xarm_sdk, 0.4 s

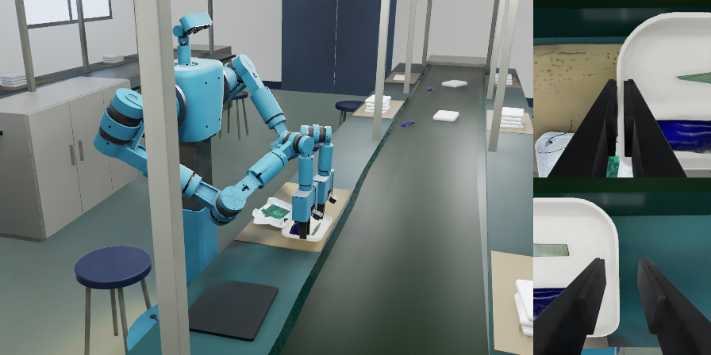R 459 -98 89, 1 0 -100, 0 -100 0, 26. L 461 93 75, -5 -1 -100, 0 -100 1, 4. Camera 901 -1678 879, -32 88 -34, 94 34 0
right.set_servo_cartesian([459.0, -98.3, 89.4, 179.7, -0.4, -0.1])
right.set_gripper_position(303)
left.set_servo_cartesian([460.9, 92.9, 74.8, 179.6, 2.8, -0.2])
left.set_gripper_position(48)

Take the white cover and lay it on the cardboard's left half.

right.set_servo_cartesian([453.7, -140.3, 120.9, 180.0, -0.6, 0.0])
left.set_servo_cartesian([467.1, 115.4, 74.7, 179.7, 1.8, -5.6])
left.set_gripper_position(0)
